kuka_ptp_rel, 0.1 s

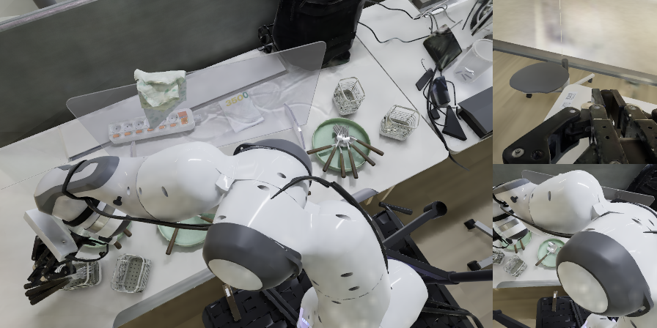R joints 14 35 33 -107 79 132 46, 392 604 250, -33 88 -34, 94 35 -1, 15. Camera 138 173 1039, 34 -17 -92, -45 -89 0

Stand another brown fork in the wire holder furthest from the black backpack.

PTP_REL {A1 0.00, A2 0.29, A3 -0.08, A4 0.10, A5 -0.05, A6 -0.01, A7 -0.18}
GRIP(0.0)
